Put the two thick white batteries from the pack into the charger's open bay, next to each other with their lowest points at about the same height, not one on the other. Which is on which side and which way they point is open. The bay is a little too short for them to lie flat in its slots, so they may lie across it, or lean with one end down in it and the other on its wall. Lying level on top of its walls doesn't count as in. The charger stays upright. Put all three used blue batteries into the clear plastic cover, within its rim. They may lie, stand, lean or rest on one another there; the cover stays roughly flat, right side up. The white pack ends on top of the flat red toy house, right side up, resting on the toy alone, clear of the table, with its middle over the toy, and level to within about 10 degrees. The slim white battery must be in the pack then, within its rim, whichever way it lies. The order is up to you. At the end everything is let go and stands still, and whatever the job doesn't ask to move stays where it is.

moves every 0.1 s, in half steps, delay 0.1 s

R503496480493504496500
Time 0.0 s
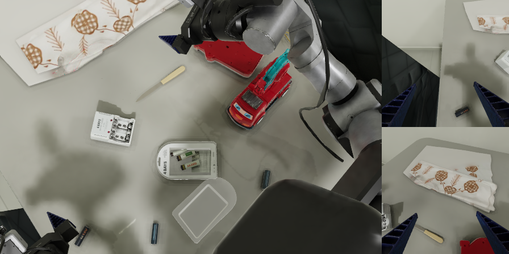C574 R487722377427557537545501589104e584701313 L415725258447559561577503564103e488720179

R507492459486506491500
R508508425478510486492
R514534403469516480492
R511552386466518477488
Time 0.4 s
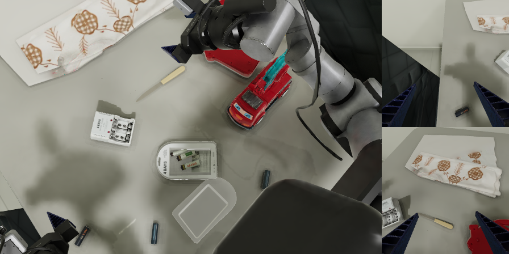C574 R490726363437571532554511583097e581702312 L415725258447559561577503564103e488720179

R514556386466522474492
R513558381466522474488
R513558381469524474492
R515558381471524473488e470502498
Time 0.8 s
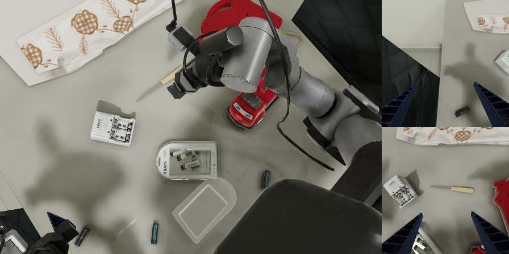C574 R494738340457588522571518568082e574705310 L415725258447559561577503564103e488720179

R515558381472524471492e472498503
R520560386475526469488
R517560383475528469492
R521552390479526467492e466464536
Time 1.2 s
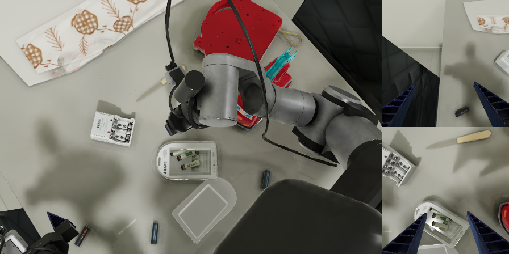C574 R497750315480598509587513547068e568704310 L415725258447559561577503564103e488720179

R521546396482524467500
R515530424488518476500
R509518444490512482500e467486507
R503506475496506490500e483486508
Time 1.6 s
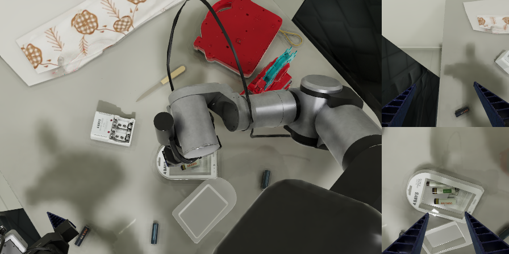C574 R501757298499600500595501532064e561700314 L415725258447559561577503564103e488720179

R500502494
hold
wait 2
R497518506
R496534510
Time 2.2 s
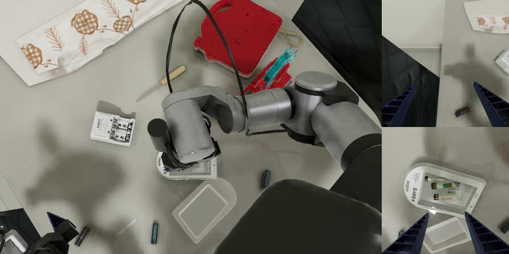C574 R500758297500600500595500532064e559699315 L415725258447559561577503564103e488720179

R497538511500502500500
R497530508e504480521
R499516504e500470528
R501512507
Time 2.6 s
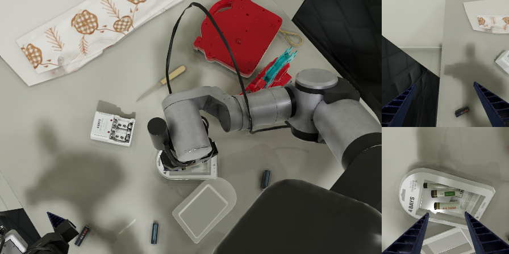C574 R500764299500600500595500531064e560698316 L415725258447559561577503564103e488720179

R499514499
R500516500
R500516497e497482514
R501516499e497478517
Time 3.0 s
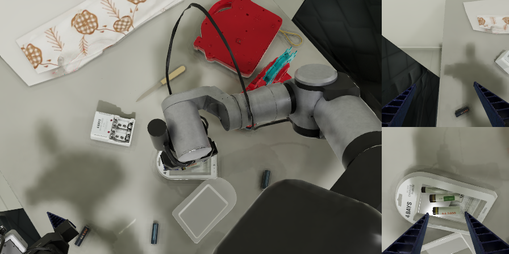C574 R499767298500600499595501531064e560696318 L415725258447559561577503564103e488720179

R501514504
R500510500
R500506500500500500477
R500502500500500500477
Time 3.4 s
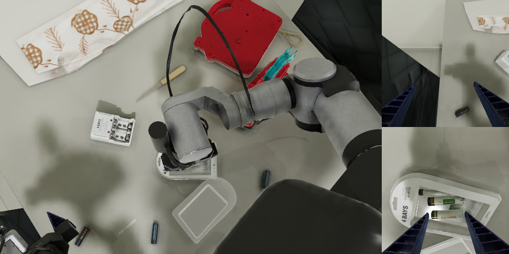C574 R500769299500600500595500531054e560694319 L415725258447559561577503564103e488720179

R500502500500500500486
R499500499500500500492
R499500499500500500492
R500500500500500500492
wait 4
R496478501501498501490
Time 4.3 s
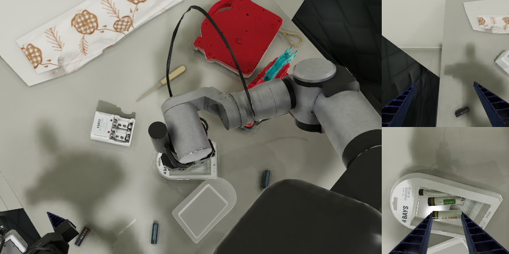C574 R500769299500600499595500531050e559693319 L415725258447559561577503564103e488720179

R494456503501496501490
R456446521501470504490
R420452539501446507490e438444519
R402462548504438510490e425440512
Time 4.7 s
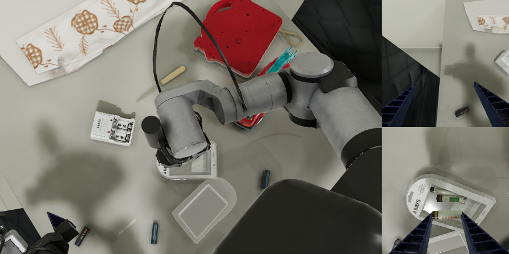C574 R492761303498600500586502551050e553688321 L415725258447559561577503564103e488720179

R402468554506434509490
R400470550507434507490
R399470551507436507490
R405478549507438507490
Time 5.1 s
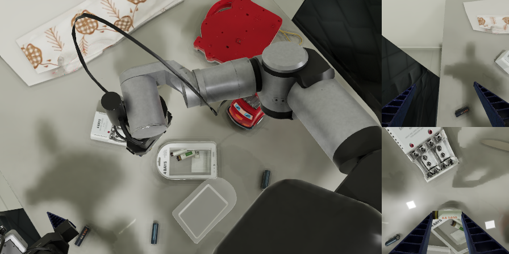C574 R471755313491600501549503587050e538678319 L415725258447559561577503564103e488720179

R410484549507444507490
R436496535507460504490
R454502525506474503490
R479504513501488501490
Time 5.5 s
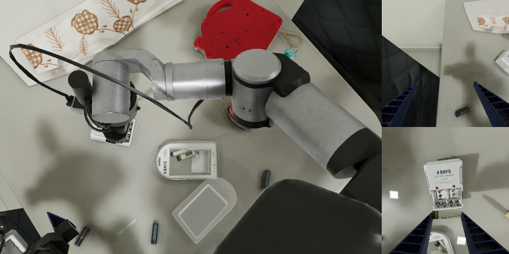C574 R457754321487599502518500598050e527673313 L415725258447559561577503564103e488720179

R493500504
hold
hold
hold
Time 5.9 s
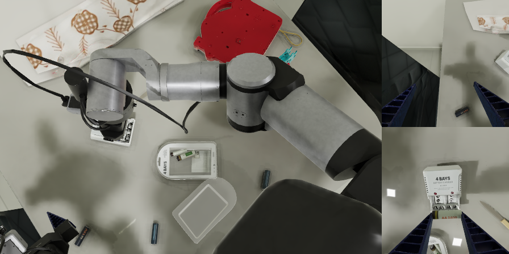C574 R457754321487599502518501598050e525673312 L415725258447559561577503564103e488720179

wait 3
R501514499500496500490
R501526499
R504532496501496499490
R504522499
R503518500
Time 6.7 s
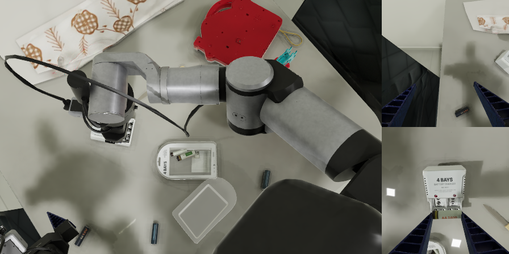C574 R457758321486599502515500599050e525674311 L415725258447559561577503564103e488720179

R501516501
R501518499
R501518499
R503518500
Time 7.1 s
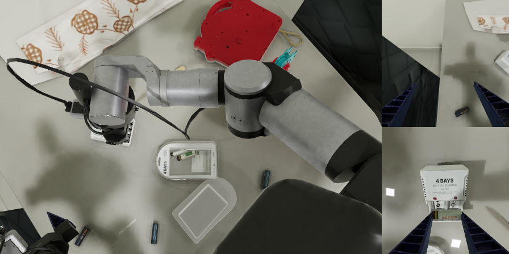C574 R456761321486599502515500599050e525676310 L415725258447559561577503564103e488720179

R501516501
R503510500500498500514
R501504499500498500507
hold
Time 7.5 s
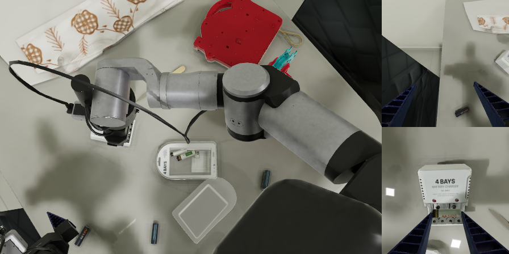C574 R457763321486599502515501599059e524676309 L415725258447559561577503564103e488720179

hold
hold
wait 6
R501476501
R503454500
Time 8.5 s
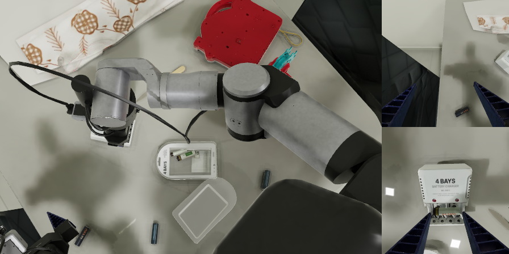C574 R457762321487599502514500599056e526676311 L415725258447559561577503564103e488720179

R533458485500528500500
R567474468500554500500
R590498460500560497500
R591508456500562500500
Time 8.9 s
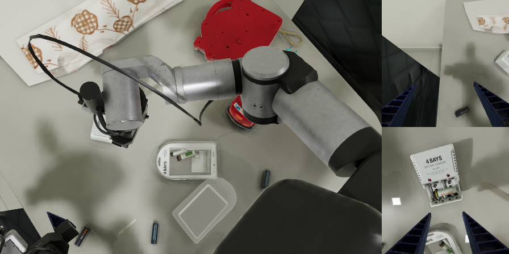C574 R468756317489599507547499588056e536678318 L415725258447559561577503564103e488720179

R594514456501562501500
R595514457501564501500
R588514458501560504500
R584516463501558504500
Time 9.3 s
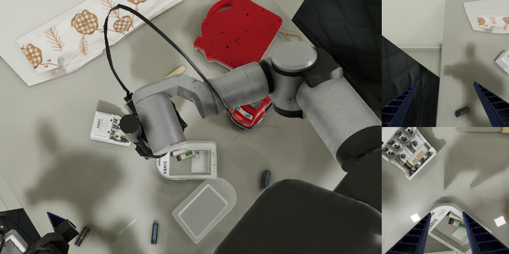C574 R487759309492599514583499556056e550684322 L415725258447559561577503564103e488720179

R565514470500542503500
R545512478501528501500
R523506492501514501500
R509502497e504492507
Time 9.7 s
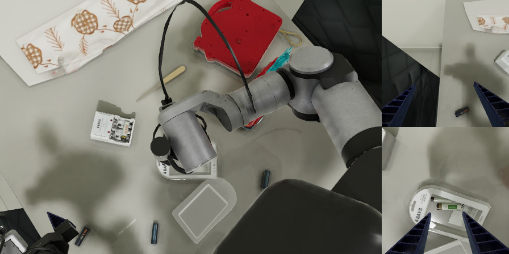C574 R497761304494599516593500536056e557688323 L415725258447559561577503564103e488720179

Re500488508
hold
hold
hold
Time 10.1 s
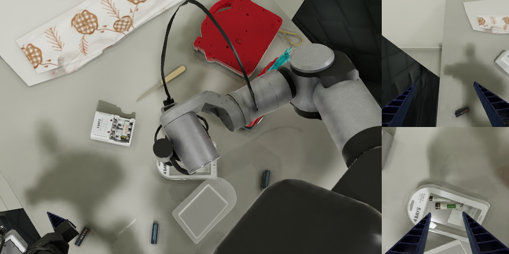C574 R497761305494598516593500536056e558687323 L415725258447559561577503564103e488720179

R503510500500498500500
R501522499
R503518500
R501516499
R500516500e496492504
